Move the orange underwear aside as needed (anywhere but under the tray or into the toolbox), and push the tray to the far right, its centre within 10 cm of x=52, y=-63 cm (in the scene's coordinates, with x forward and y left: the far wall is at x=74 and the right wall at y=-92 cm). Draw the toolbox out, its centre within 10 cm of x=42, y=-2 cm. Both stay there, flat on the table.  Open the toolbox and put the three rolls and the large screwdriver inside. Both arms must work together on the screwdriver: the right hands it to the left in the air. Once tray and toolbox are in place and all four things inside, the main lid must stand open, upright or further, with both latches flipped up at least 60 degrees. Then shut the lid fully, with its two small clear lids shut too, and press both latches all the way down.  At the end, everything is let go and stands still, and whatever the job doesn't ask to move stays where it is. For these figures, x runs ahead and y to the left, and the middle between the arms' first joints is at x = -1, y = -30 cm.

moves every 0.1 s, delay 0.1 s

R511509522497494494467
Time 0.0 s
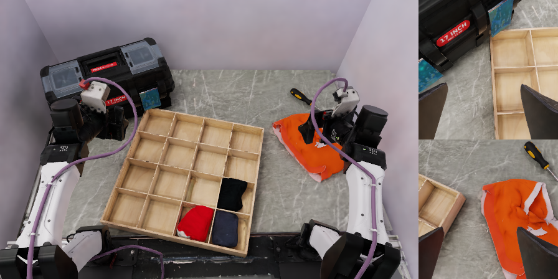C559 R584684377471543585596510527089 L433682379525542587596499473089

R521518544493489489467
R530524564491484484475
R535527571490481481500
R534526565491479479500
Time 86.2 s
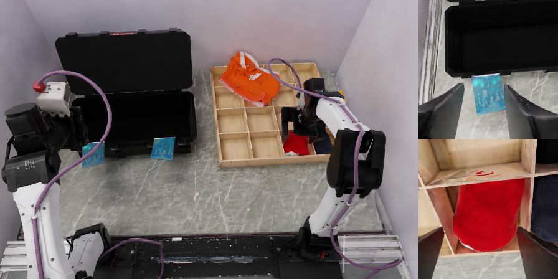C559 R582723385499596526600502496089 L416666359498549587600500502049

R503522500500504498495
R503526499500504498495
R504530499500504497500
R506535499500504496500
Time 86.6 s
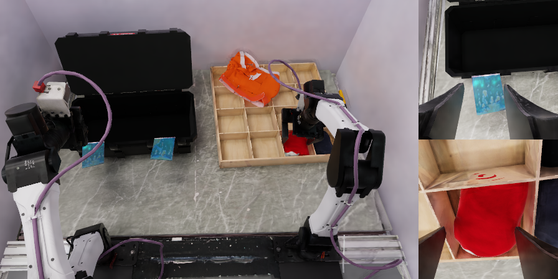C559 R582724385497596527600504496084 L416666359498549587600500502049

R506535499499504496500
R506535499498504495500
R506534500498504495500
R506533500498504495500
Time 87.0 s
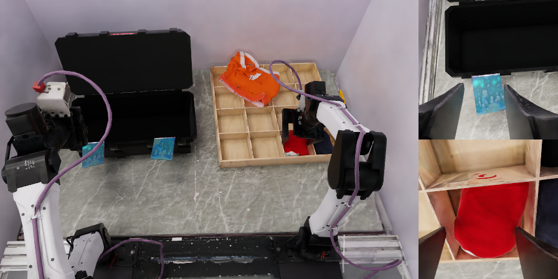C559 R582724385496596529600506496084 L416666359498549587600500502049

R506533501498504495500
R506533501498504495500
R506533501498504495500
R506534500497504495500
R506534500497504495500
R506534500497504495500
R506534499497504495500
R506534499497504495500
R506534499497504495500
R500500500500500500500
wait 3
R503498499498502496500
R506494499497503493500
R506494499497503494500
R504495497497502495500
R502497495497502497500
R500498494497502498500
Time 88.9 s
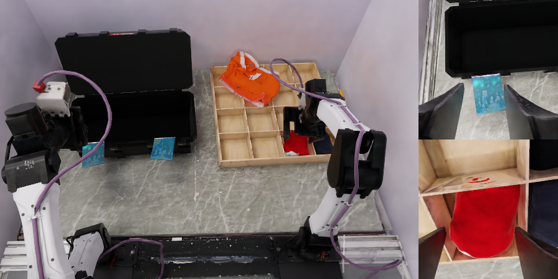C559 R584724387500596529600502495084 L416665359498549587600500502049

R500498495498502498500
R500497496498502498500
R500498497
R499498498
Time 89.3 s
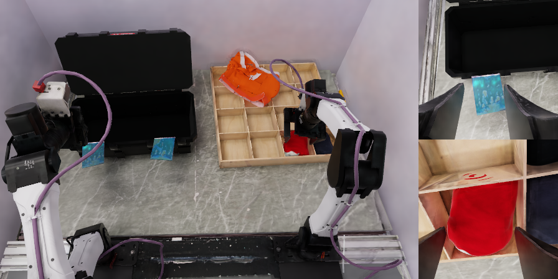C559 R584723386501596527600501493084 L416665359498549587600500502049

R498499499
R498500499
hold
hold
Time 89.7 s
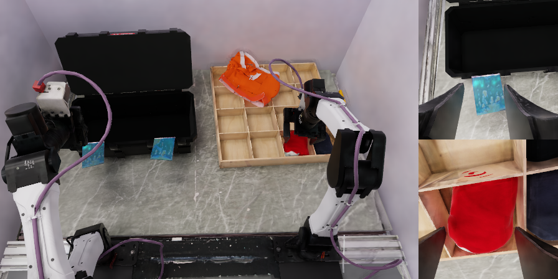C559 R584723385502597526600500492084 L416665359498549587600500502049

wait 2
R499504501501499500500
R499509501502498501500
R499514501
R499519501
R498522500
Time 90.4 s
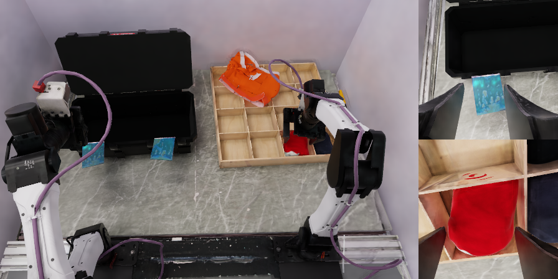C559 R584724385502596527600500492084 L416665359498549587600500502049

R498523501
R499525500
R498526500
R498522499
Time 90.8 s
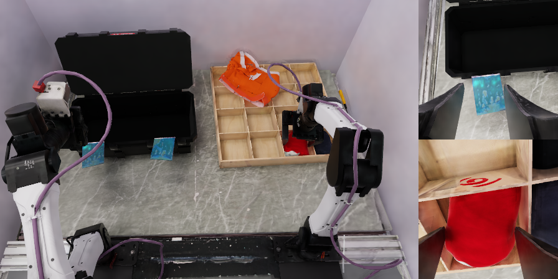C559 R584728386502596528600500492084 L416665359498549587600500502049

R498520498
R498518497
R498517496498498501500
R497517496498498501500
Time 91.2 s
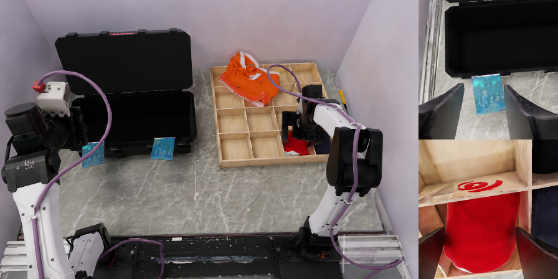C559 R584729386503596529600499492085 L416665359498549587600500502049

R497514495498498501500
R498511495497498501500
R498510494497498501500
R498509494496499501500
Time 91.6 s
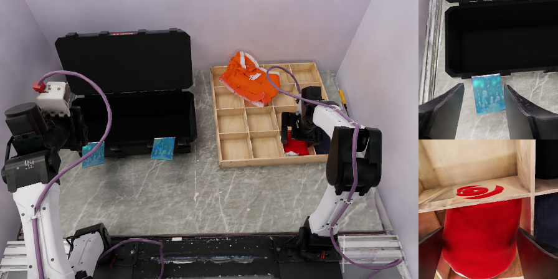C559 R584731387503595531600499493085 L416665359498549587600500502049

R498509493496499501500
R498508493496499501500
R498508493496499501500
R498508493496499501500
R498508493496499501500
R498508493496499501500
R498508493496499501500
R498508493496499501500
R498508493496499501494
R498508493496499501494
R498508493496499501494
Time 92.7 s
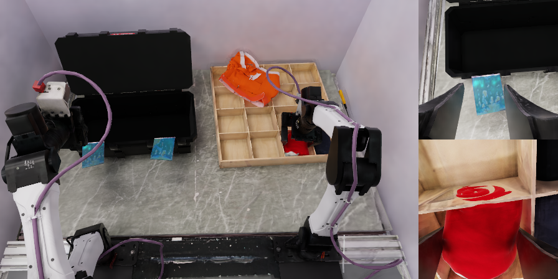C559 R584731387503595531600499493083 L416665359498549587600500502049

R498507493497499501487
R498507493497499501494
R500500500500500500487
R500500500500500500487
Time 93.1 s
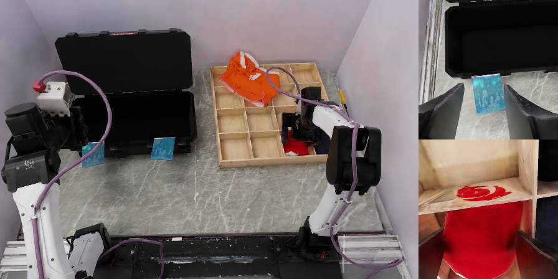C559 R584732387502595530600500493079 L416665359498549587600500502049

R500500500500500500494
R500500500500500500494
R500500500500500500494
R500500500500500500504
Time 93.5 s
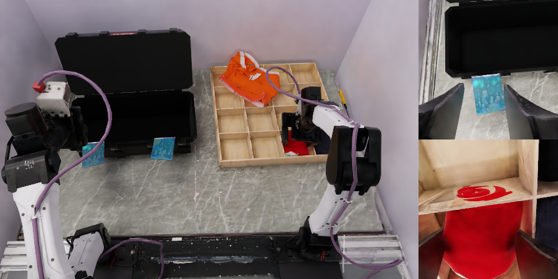C559 R584732387502595530600500493079 L416665359498549587600500502049

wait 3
R499488500
R499476500
R499460500
R499445500
R500427502
R500416500
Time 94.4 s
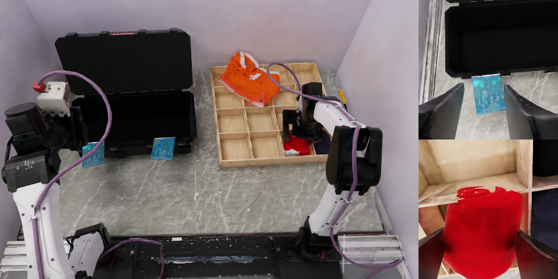C559 R584727387502596527600500493079 L416665359498549587600500502049

R500428499504500500500
R500445499505500500500
R500465492503500500500
R499476490
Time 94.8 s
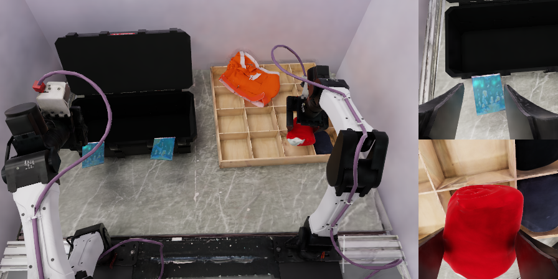C559 R584713389502596529600499494079 L416665359498549587600500502049

R500476494
R500476497504500500500
R500476499505500500500
R500480502505500500500
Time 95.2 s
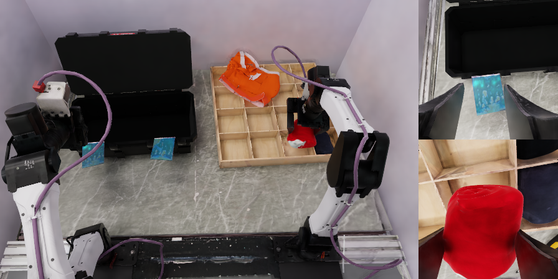C559 R584711387502596527600499494079 L416665359498549587600500502049

R500489502503500500500
hold
R500505500
R500506500
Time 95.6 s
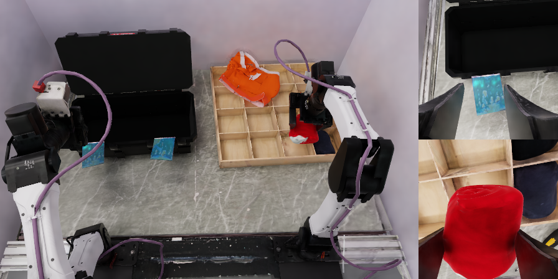C559 R584706387502595531600500494079 L416665359498549587600500502049

R500505500
R500505500
R500505500
R500505500
R500505500
R500505500
R500505500
R500503500
R500502500
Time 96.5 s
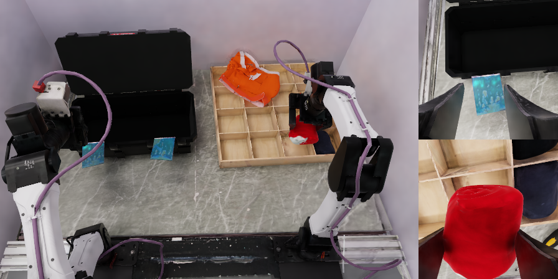C559 R584706387502595530600500494079 L416665359498549587600500502049

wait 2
R475490503502492501500
R450479505504483501500
R428467508505476502500
R419458510507473502500
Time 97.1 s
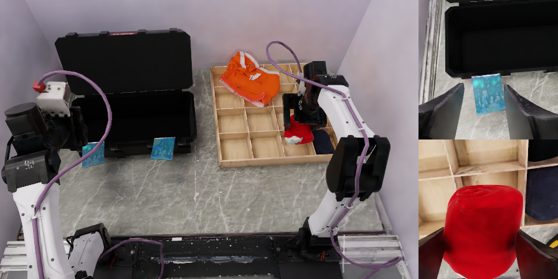C559 R576705388500595531600500502079 L416665359498549587600500502049

R422457509507473502500
R426463506505474501500
R426470504504474501500
R425474504504473501500
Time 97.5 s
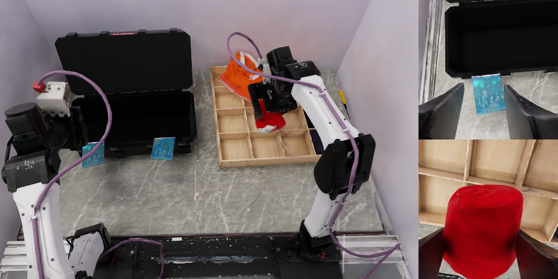C559 R549693392487592538595501531079 L416665359498549587600500502049

R424479504507475505500
R423482505510476509500
R421486507512477513500
R416486514516477516500
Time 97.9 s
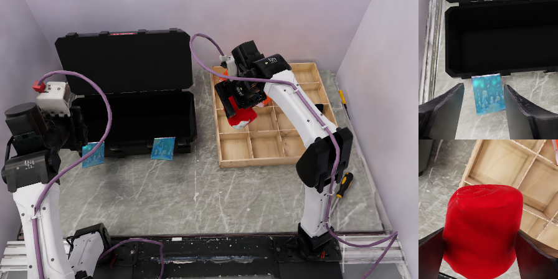C559 R525689392473589537584503554079 L416665359498549587600500502049

R409486520519477519500
R405486522520477521500
R403483524521477522500
R402480525521477523500
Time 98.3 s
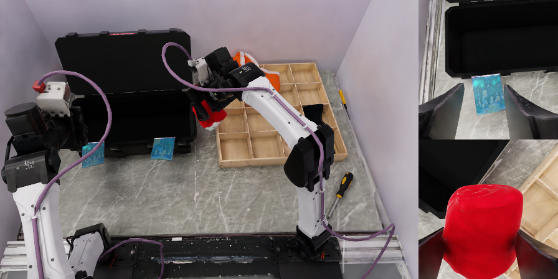C559 R500692393454581537569507572079 L416665359498549587600500502049

R403478525522476523500
R404477522522476523500
R413484519520478521500
R422490516518481519500
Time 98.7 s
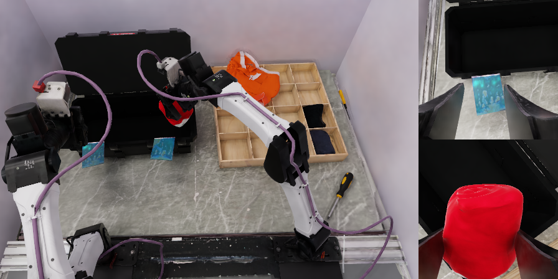C559 R473694398434566534551507586079 L416665359498549587600500502049

R436504512514487515500
R446515511511492511500
R453522509509496509500
R456524510509498508500
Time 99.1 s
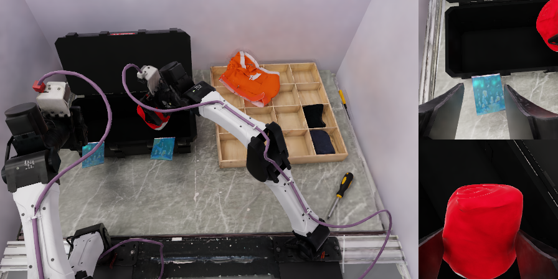C559 R455704400425559530540505592079 L416665359498549587600500502049

R462520510508499508500
R467514512508500508500
R474507514508501507500
R479503515507502507500
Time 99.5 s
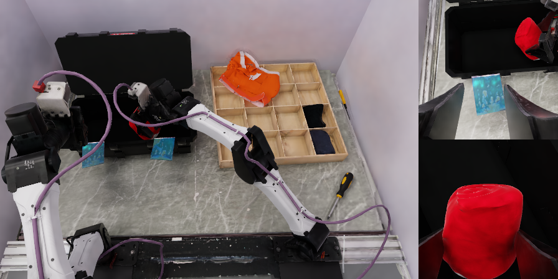C559 R446720399424559527536505593079 L416665359498549587600500502049

R484501514506502506500
R486502512506502505500
R489498510505502504500
R492498508504502503500
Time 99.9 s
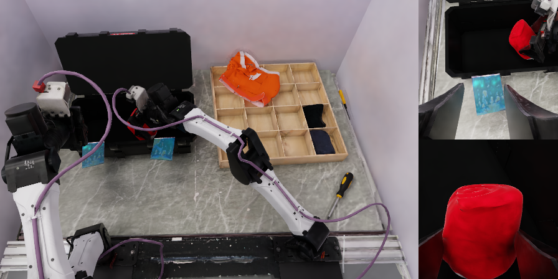C559 R443724401422556529536503593079 L416665359498549587600500502049

R494498506503502502514
R495498505502502502511
R495498505502502502509
R496496505502502502500
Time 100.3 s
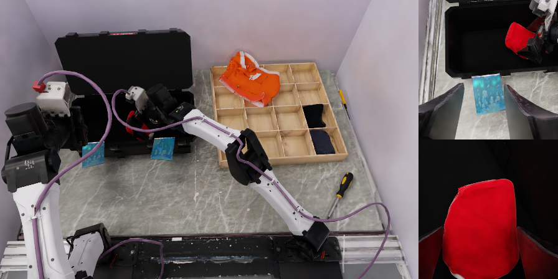C559 R443726401422556529537502593089 L416665359498549587600500502049

R495490505503501503500
R495487504503501503500
R496489504502500503500
R498493502
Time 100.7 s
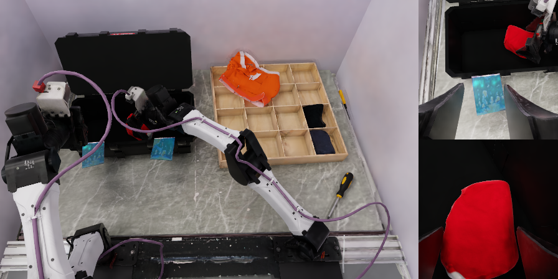C559 R442725402422555531538501593089 L416665359498549587600500502049

R499497501
hold
R501502499
R502504499
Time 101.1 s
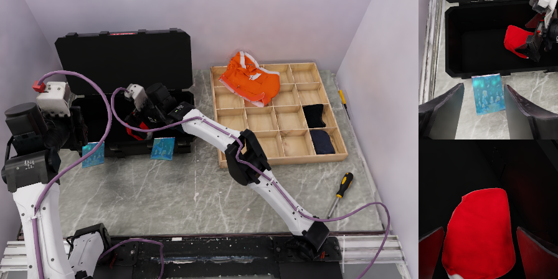C559 R441723403421553532538501593089 L416665359498549587600500502049

R502505499
R502505499
R502505499
R502504499
R502504499
R502503498
R501504498
R504485497500500501500
R506467497501500502500
R515448496
R521421497503500505500
R530397498504500506500
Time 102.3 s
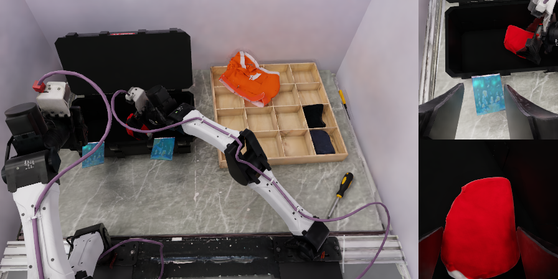C559 R443726401423557530538502593089 L416665359498549587600500502049

R537385501505500507500
R548393502504502505500
R558412499502503501500
R572443492496509494500
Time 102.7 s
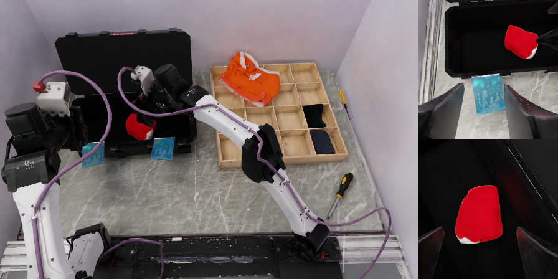C559 R452699402421552533540502592089 L416665359498549587600500502049

R583464488491514489500
R593478485488519485500
R599482487487523483500
R604484487487525483500
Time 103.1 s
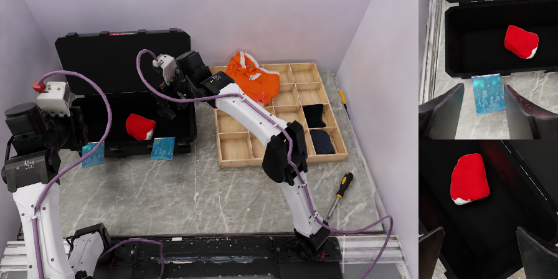C559 R474691399431563536550506586089 L416665359498549587600500502049

R606484486487526482500
R608487484486526482500
R607488482486526481500
R607493480485526481500
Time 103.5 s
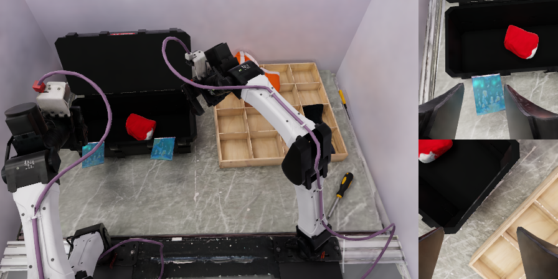C559 R502688398451578540570507571089 L416665359498549587600500502049

R607496478484526480500
R606500477486523484496
R606502476489521488500
R604503477492518492500
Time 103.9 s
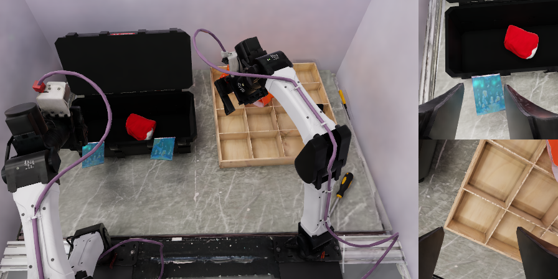C559 R531690396474590536586505551087 L416665359498549587600500502049

R601500480495516494500
R596501485498513495500
R592506485497511496500
R590510485497510497500
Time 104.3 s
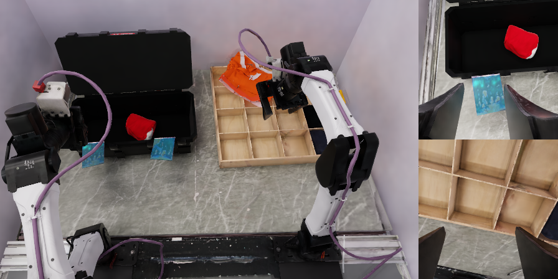C559 R563694392487594532595503530086 L416665359498549587600500502049

R589510488498509497500
R587510488498508497500
R587511490499508497500
R572520492499506498500
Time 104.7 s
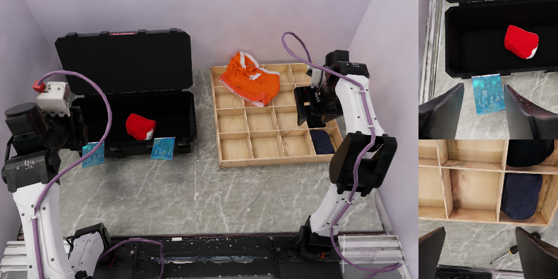C559 R592698389494596529599502513086 L416665359498549587600500502049

R559531494497504498500
R533546496
R516553498498497500500
R505539500500496499500
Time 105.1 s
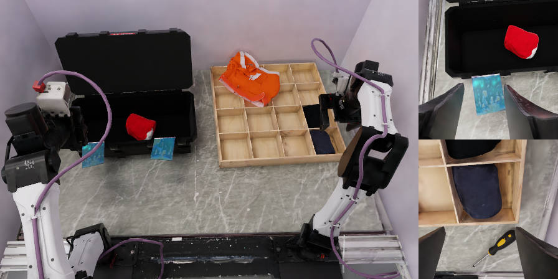C559 R610708386498597526600501504086 L416665359498549587600500502049

R504519504503496499500
R505503507504497498500
R504499504504497499500
R503499500
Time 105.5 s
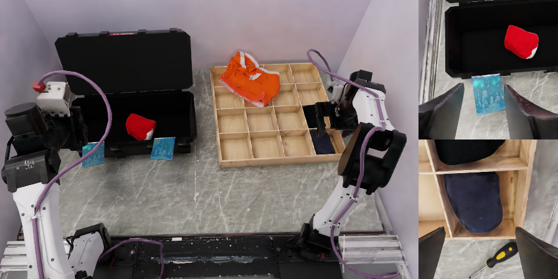C559 R610715387498597526600501506086 L416665359498549587600500502049

R502499498
R502499497
R502499497
R501498498
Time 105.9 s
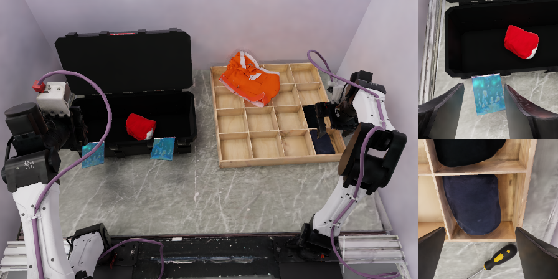C559 R610716387497596526600501508086 L416665359498549587600500502049

R500497499
R500496500
R500496500
R500496500
R500496500
R500496500
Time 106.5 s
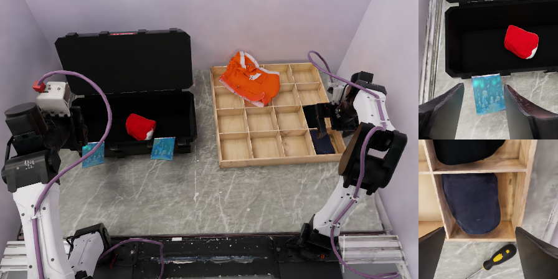C559 R611716387497596526600501509086 L416665359498549587600500502049

R500498500
hold
hold
hold
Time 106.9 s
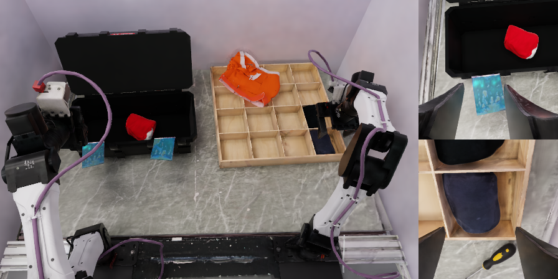C559 R611715387497596527600501509086 L416665359498549587600500502049

R499506499500496500500
R498511497500492499500
R498516496500488499500
R498516497501485499500
R499509502502488499500
R500504504503492499500
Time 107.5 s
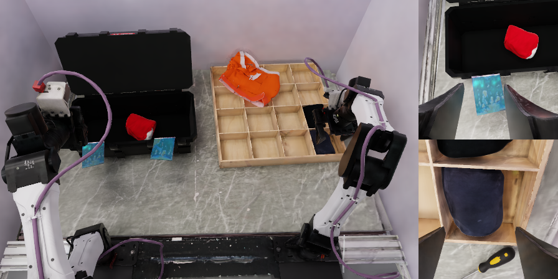C559 R610720385495597525598501518086 L416665359498549587600500502049

R501500505502495499500
R500499503502497499500
R500499502
hold
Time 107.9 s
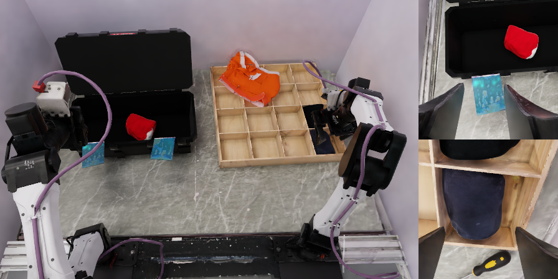C559 R610721385494596526598500522086 L416665359498549587600500502049

hold
hold
hold
hold
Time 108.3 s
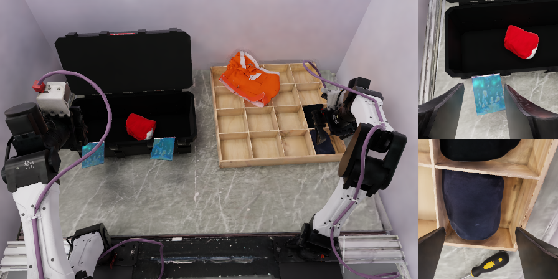C559 R610721386494596527597499523086 L416665359498549587600500502049

R498505500
R498509500500499501500
R498513500
R498515502
R499517502
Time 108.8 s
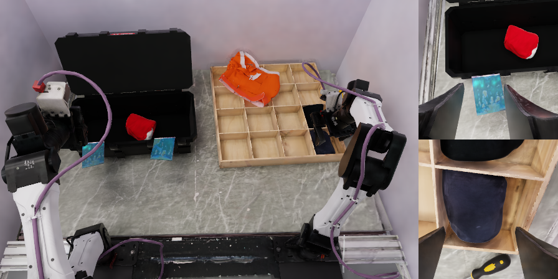C559 R610723385494596527597500524086 L416665359498549587600500502049

R500518502
R501519502
R502520503
R502521503
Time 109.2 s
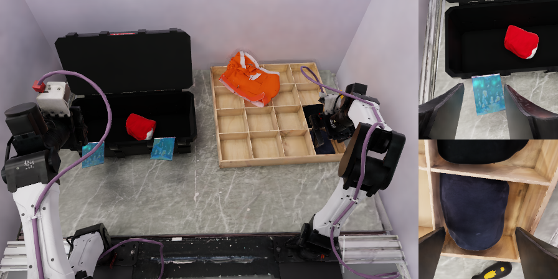C559 R610726385494596528597499524086 L416665359498549587600500502049

R503523502
R502522500497500501500
R502519500496500501500
R502517499496501501500
